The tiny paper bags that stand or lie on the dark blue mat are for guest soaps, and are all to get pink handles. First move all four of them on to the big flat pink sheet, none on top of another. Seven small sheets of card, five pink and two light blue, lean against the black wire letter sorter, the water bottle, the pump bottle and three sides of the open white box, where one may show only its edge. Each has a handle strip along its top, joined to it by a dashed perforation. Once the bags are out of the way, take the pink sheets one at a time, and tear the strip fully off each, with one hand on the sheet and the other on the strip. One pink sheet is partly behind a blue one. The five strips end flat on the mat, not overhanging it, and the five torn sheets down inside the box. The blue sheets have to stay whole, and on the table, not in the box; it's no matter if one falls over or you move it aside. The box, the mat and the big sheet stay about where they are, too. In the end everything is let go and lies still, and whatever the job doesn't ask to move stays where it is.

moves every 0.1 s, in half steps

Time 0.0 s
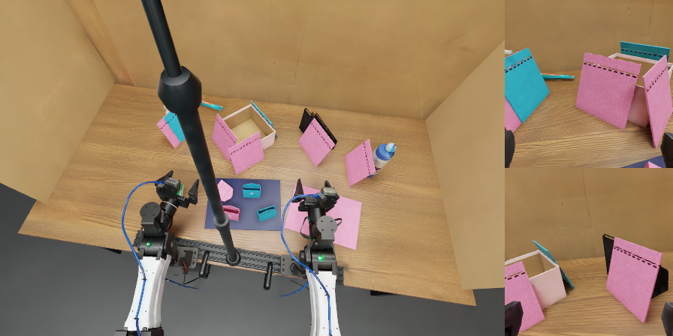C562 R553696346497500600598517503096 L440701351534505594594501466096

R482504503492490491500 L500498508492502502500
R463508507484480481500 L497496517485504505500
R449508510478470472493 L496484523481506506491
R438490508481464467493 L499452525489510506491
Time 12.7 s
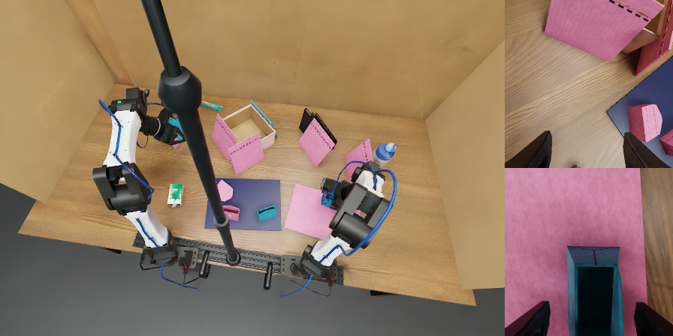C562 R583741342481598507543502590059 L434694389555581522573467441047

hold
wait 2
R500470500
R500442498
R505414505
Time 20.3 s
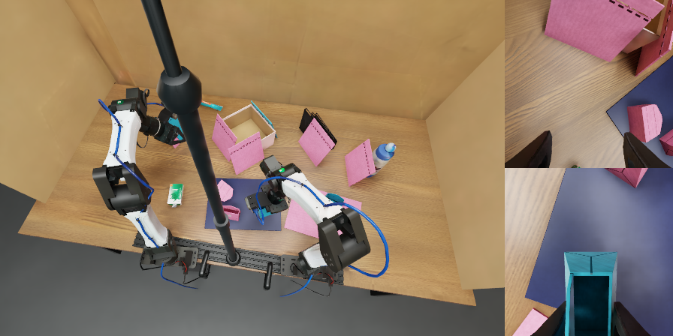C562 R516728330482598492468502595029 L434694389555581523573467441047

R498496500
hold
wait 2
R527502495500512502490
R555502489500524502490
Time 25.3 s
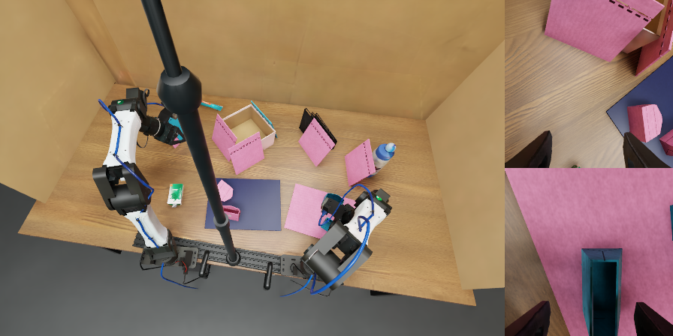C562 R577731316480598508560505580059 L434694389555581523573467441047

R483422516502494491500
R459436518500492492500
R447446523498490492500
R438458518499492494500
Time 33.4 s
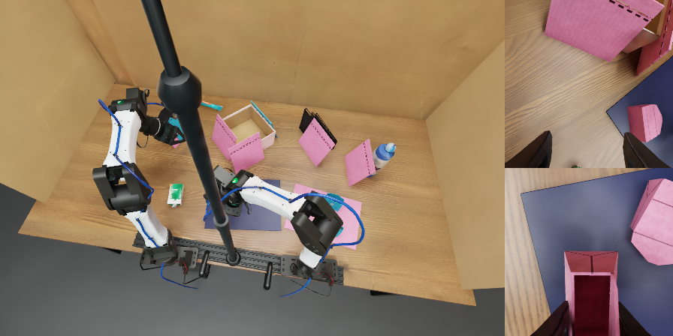C562 R480727331480598502521502598030 L434694389555581523573467441047

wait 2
R528500497498500498490
R554500493496500499490
R577504489494498499490
R589512486493496497490
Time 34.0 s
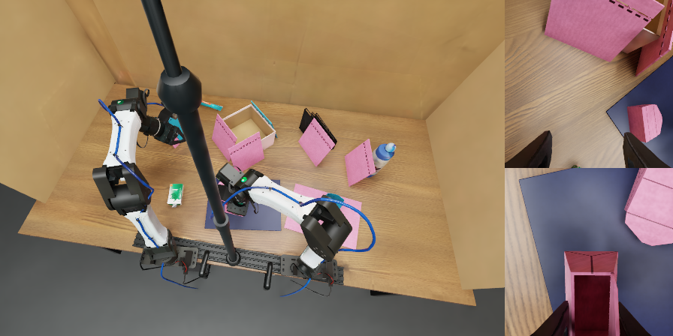C562 R487725331478598502523503597030 L434694389555581523573467441047

R590518482493492495490
R588520481493492495490
R586520483493492497490
R586520481493492497490
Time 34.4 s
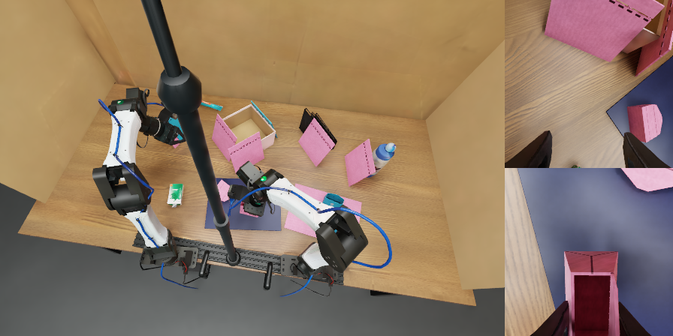C562 R501725330478598500524505597030 L434694389555581523573467441047

R586522479493492497490
R584522479495492497490
R584524479495492497490
R583522477495494497490
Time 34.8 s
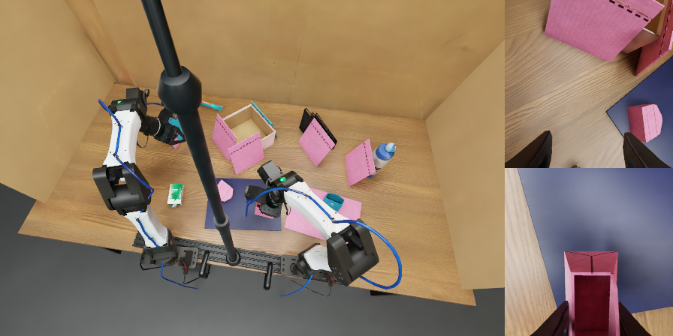C562 R515726329479598500526505596030 L434694389555581523573467441047

R583524477497494496490
R583524477497494496490
R583524475497494496490
R581526476497492496490
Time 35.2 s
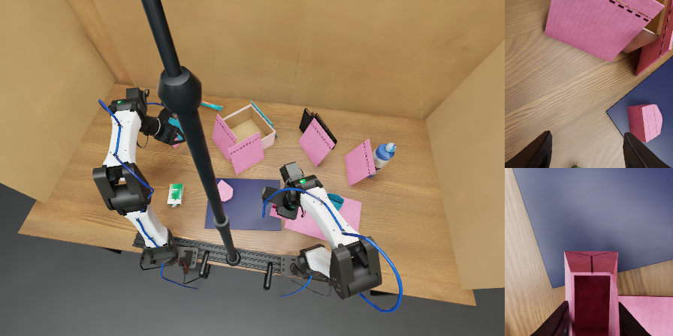C562 R529726328479598503530504595030 L434694389555581523573467441047

R579528474499492496490
R579530474499492496490
R572538474500492498490
R562542475498492498490
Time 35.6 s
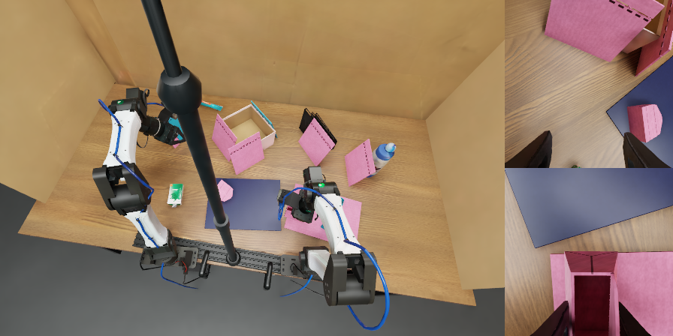C562 R543729326481598505534501594030 L434694389555581523573467441047

R544540475496490501490
R525542483498488500490
R512546487498488502490
R505548485496492503490
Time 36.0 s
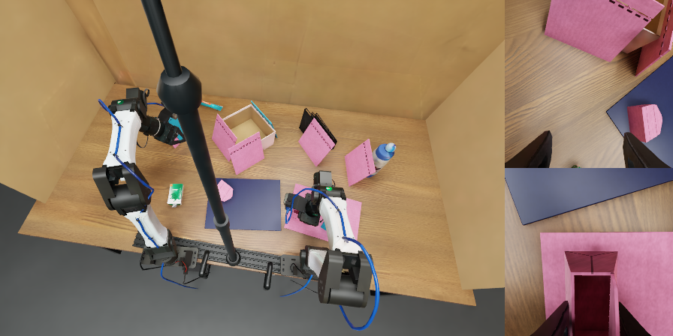C562 R548733326481598507532499595030 L434694389555581523573467441047

R505546483495494503490
R502542481492496502490
R500538482492496502490
R501538484490496502490
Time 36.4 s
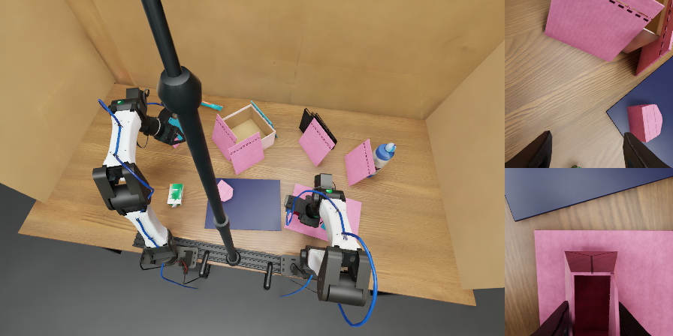C562 R549736326481598508531498595030 L434694389555581523573467441047

R501538484490496502490
R498538482490498502490
R496532480492498502490
R497526482492498502490
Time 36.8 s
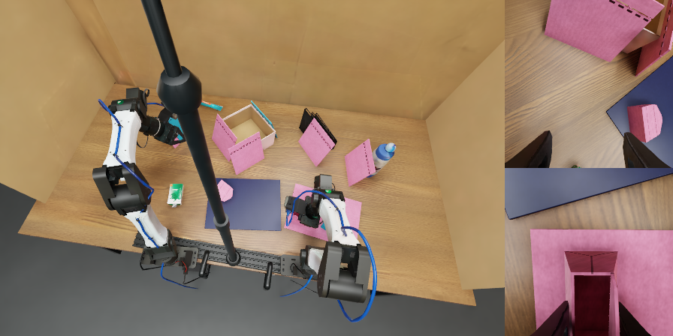C562 R549739325481598507530499595030 L434694389555581523573467441047

R497522482492498502490
R499522484492498502490
R499522484492498502490
R497522484492498502490
R497516486494498501531
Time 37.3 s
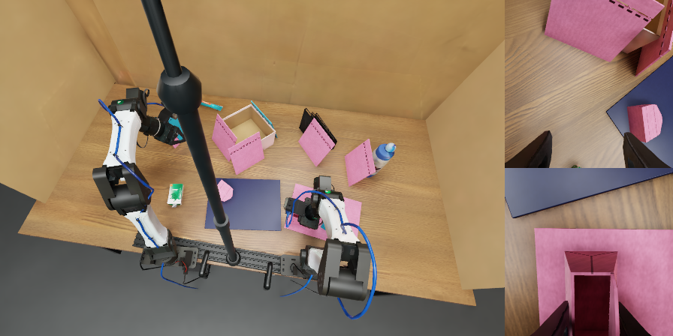C562 R549741324481598505530501595035 L434694389555581523573467441047

R498508492496498503531
R499504496498498502518
hold
hold
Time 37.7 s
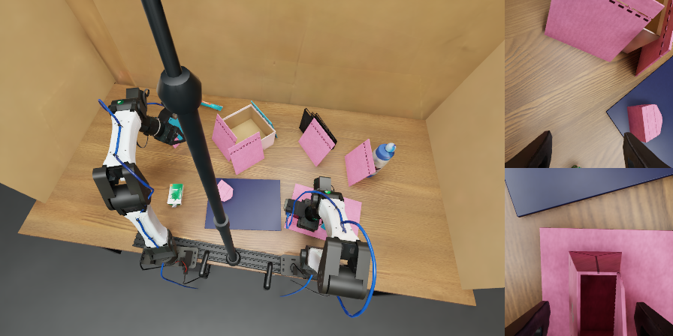C562 R548741323480598504529502596059 L434694389555581523573467441047

hold
hold
R500472500
R500444498
R502418508
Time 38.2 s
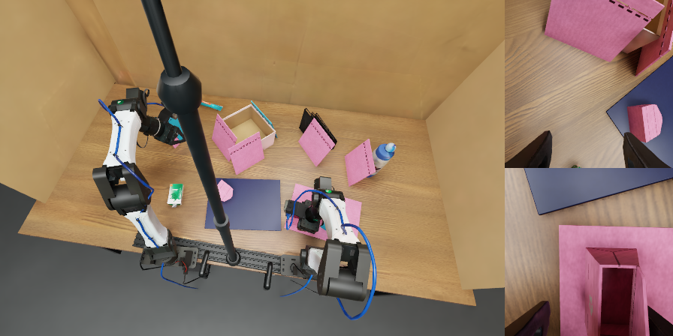C562 R548738321479598499529507595059 L434694389555581523573467441047

R505402524512500498500
R489410527510502498500
R473418530508504498500
R451436532504506499508
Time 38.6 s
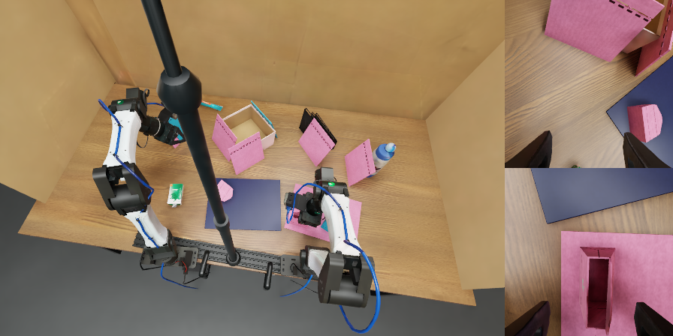C562 R545725324479598502527504596061 L434694389555581523573467441047

R438448535500510500508
R431464532496514501507
R429472532494516499500
R429476534496518499505
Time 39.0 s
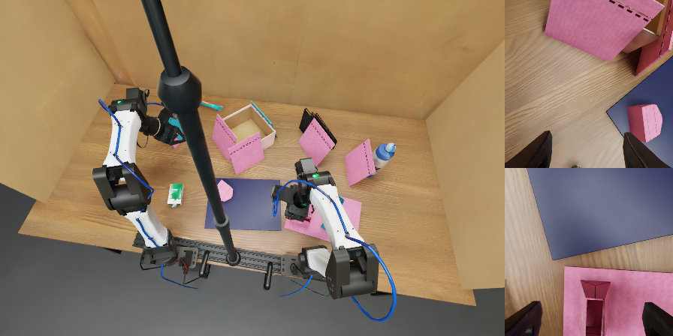C562 R534721328478598499527507596071 L434694389555581523573467441047

R428478539498518498500
R429480543500518498506
R427482543500518498505
R427482543502518498506
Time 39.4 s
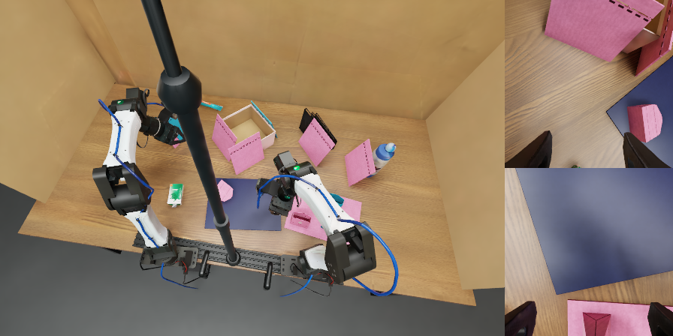C562 R521720333478597496530511595079 L434694389555581523573467441047

R425482543504518499500
R425482543506518499506
R425484541505518497500
R423484542505518497506
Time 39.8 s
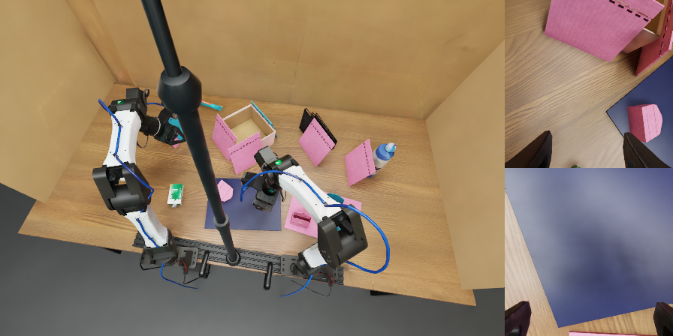C562 R509720338478598496534511593086 L434694389555581523573467441047

R423482544505518497500
R423482544508518498505
R421482544510518498500
R421482542510518500500
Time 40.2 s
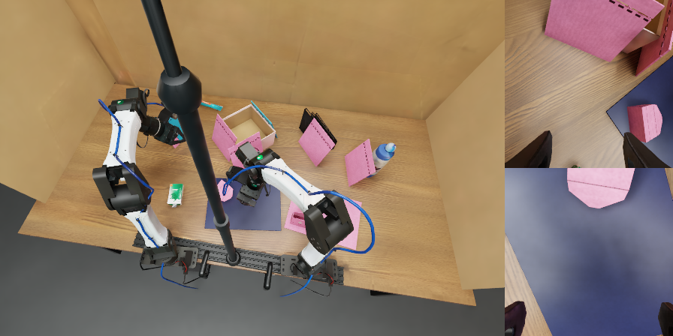C562 R496720343479598498538510592092 L434694389555581523573467441047

R421484542510518500500
R421486542510518500500
R419488543510518498500
R419494543510518498500
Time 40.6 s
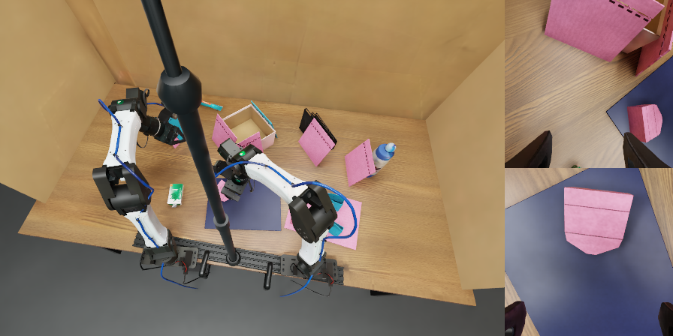C562 R483720348479598501543508590092 L434694389555581523573467441047

R421498542510518498500
R449496530510516498500
R454502527510516498500
R456504527510514498500
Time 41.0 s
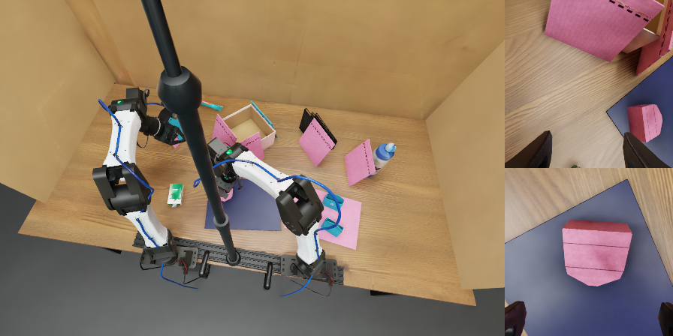C562 R475722352479598503548507587092 L434694389555581523573467441047

R452510528509512496500
R465506521507510496500
R477506517508508498500
R483504516508508500500
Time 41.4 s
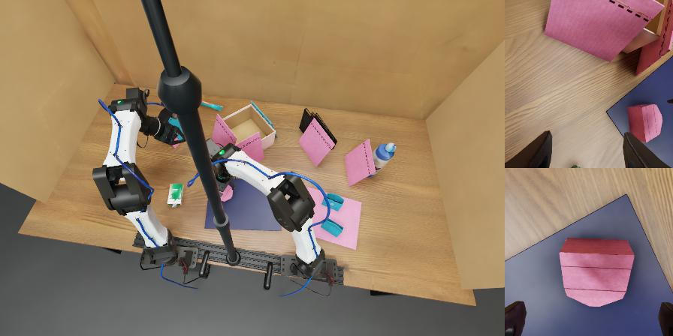C562 R471725354480598505551506586092 L434694389555581523573467441047

R484508513508506498500
R489516508505506497500
R491518506505504497500
R495518503505504495500
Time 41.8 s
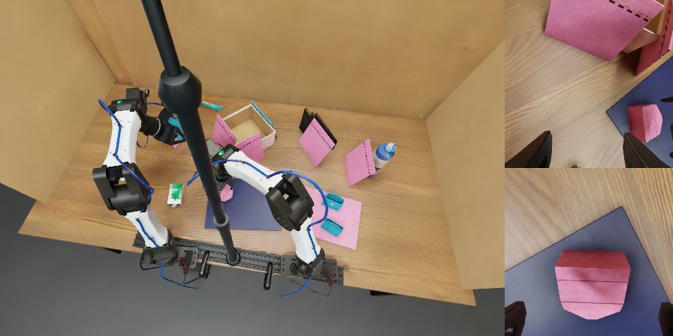C562 R469727356479598507552505585092 L434694389555581523573467441047

R498522498503504493500
R498522498503504493500
R498518498503504495500
R498512498503502495500
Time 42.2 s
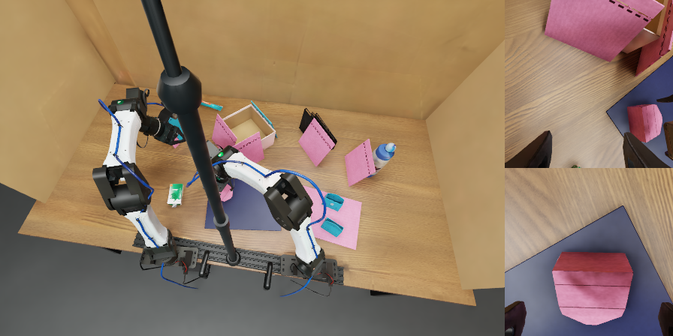C562 R469729356479598507552505585092 L434694389555581523573467441047

R500508498503502495500
R498506498503502495500
R498506498503502495500
R498506498503502495500
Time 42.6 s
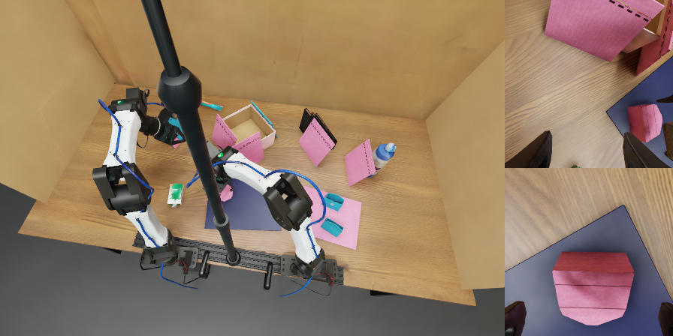C562 R469729355480598507552505585092 L434694389555581523573467441047

R498504500
hold
hold
hold
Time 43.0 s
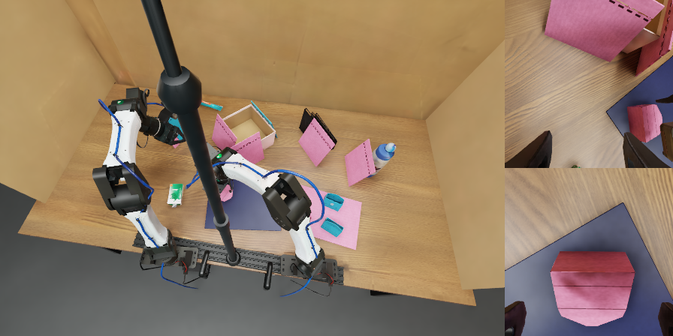C562 R469730355482598508553503585092 L434694389555581523573467441047

hold
hold
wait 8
R500526500
R500556500
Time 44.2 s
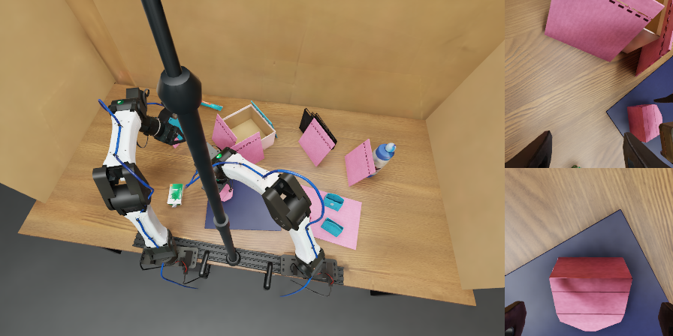C562 R467730357479597510553502585092 L434694389555581523573467441047

R507582495
R517598484492500491500
R519578484492500491492
R516554487495500495492
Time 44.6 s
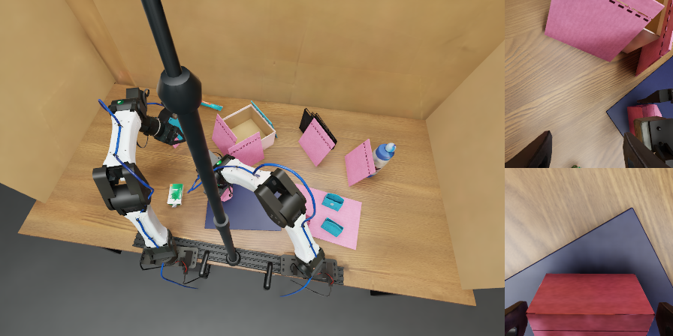C562 R467742357480598509553503585086 L434694389555581523573467441047

R512530489
R512520489
R514518489
R514518489
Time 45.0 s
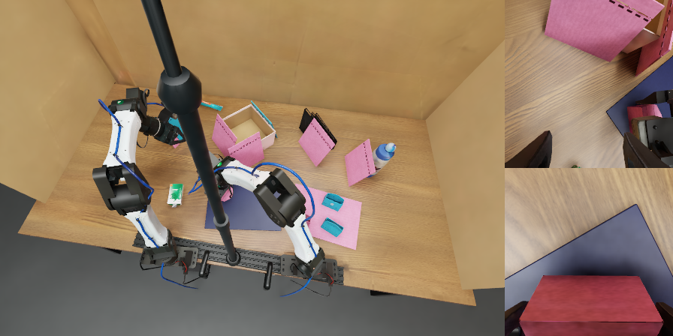C562 R468744356481598509553503585084 L434694389555581523573467441047

R511514492497500496477
R505506497500500498477
R504498499500500500490
R504494499500500500492
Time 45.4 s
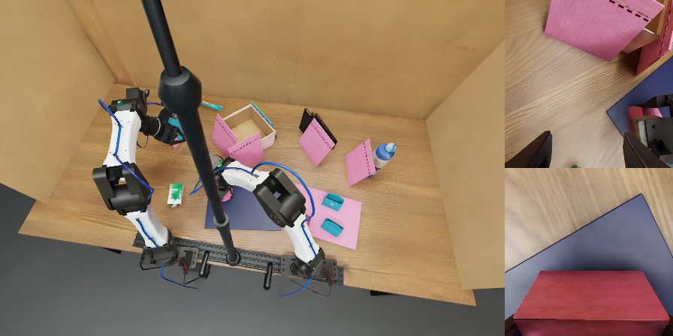C562 R469745356481598508553503585070 L434694389555581523573467441047

R504470497500500500492
R504448497500500500492
R500420500
R493394507505500505490
R483398518510500510490
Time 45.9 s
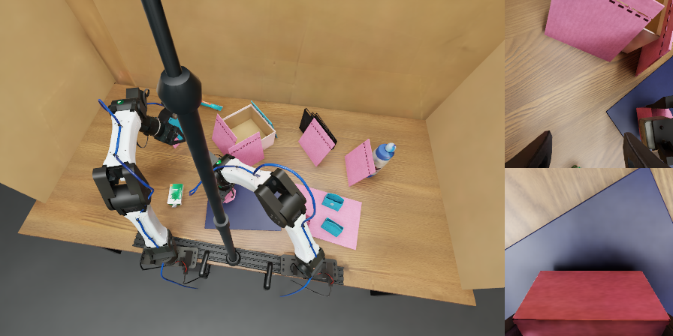C562 R471741353487599504553504585070 L434694389555581523573467441047

R480416520513500514490
R485440515510500510490
R491454508507500507490
R490456510507500507490
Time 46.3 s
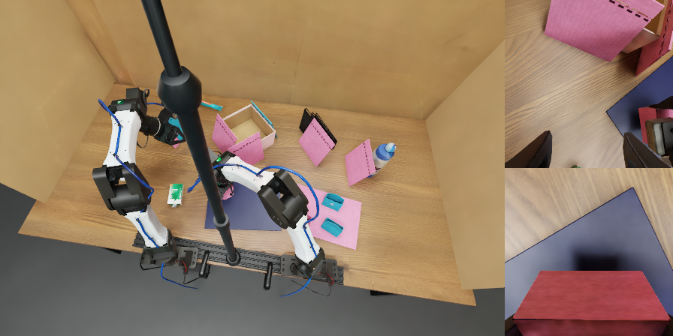C562 R470737354485599505553504585070 L434694389555581523573467441047

R490454510506500509490
R489458508506500509490
R493468505505500507490
R496486503
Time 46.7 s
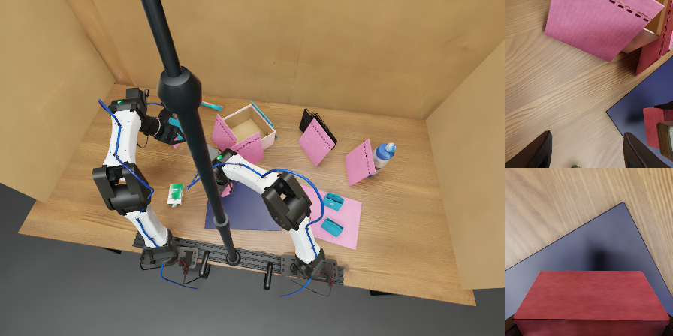C562 R469731355481598509553503585070 L434694389555581523573467441047

hold
R502504500
R502504500
R502504500
R502504500
R502504500
R500504500
R502504500
R502504500
R500504500
R500504500
R502504500
R500504500
R500504500
R500504500
R500504500
R530504498498498498490
R558506497495496497490
R582506492493490495490
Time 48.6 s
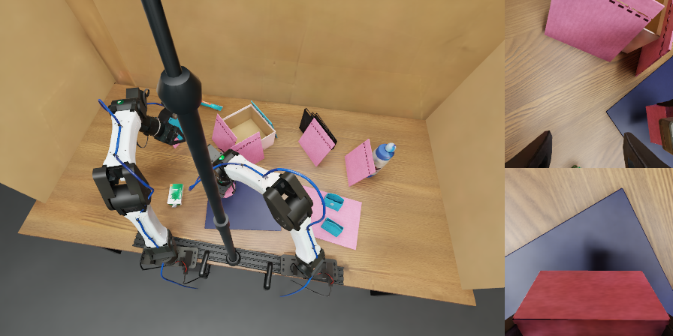C562 R474733355484598507553503585070 L434694389555581523573467441047

R589494495496488499490
R586488491496486503490
R583490486496484503490
R583494486496484503490
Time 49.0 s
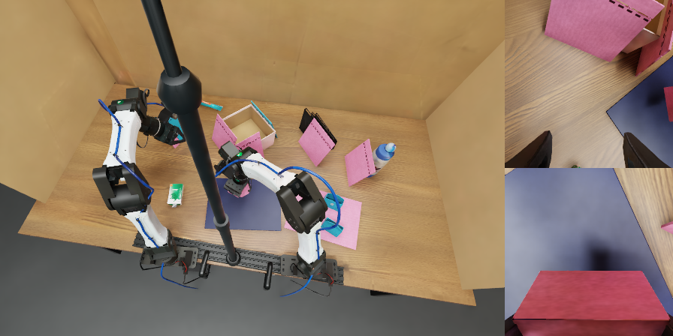C562 R488733355485599504551504586070 L434694389555581523573467441047

R583498486496482503490
R583498486497482505490
R581498486497482505490
R580500484497482505490
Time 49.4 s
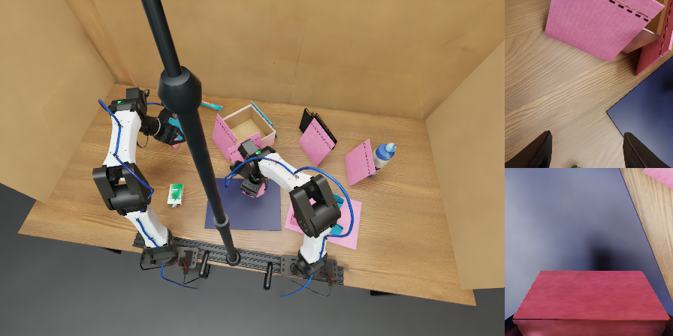C562 R503733355485599502547505588070 L434694389555581523573467441047

R578500485499482504490
R580502482499482504490
R580502482499482504490
R580502480499484504490
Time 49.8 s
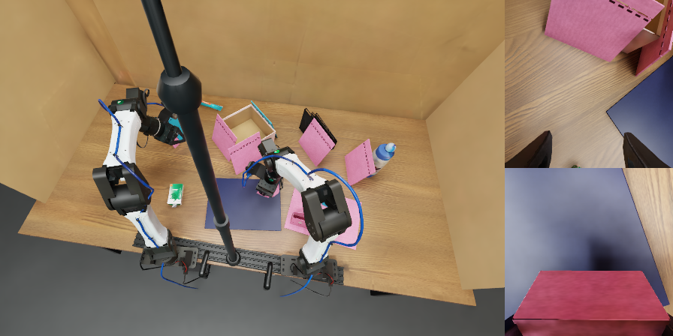C562 R517733354485599501543505590070 L434694389555581523573467441047

R580502480501484506490
R579502478501484506490
R577502479503482505490
R576504481503482505490
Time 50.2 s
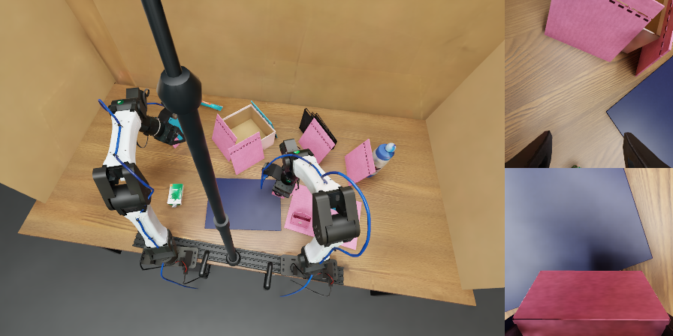C562 R532733354484599503541504591070 L434694389555581523573467441047

R575506479503482504490
R575508479503482504490
R575512477503482505490
R567520479503482505490
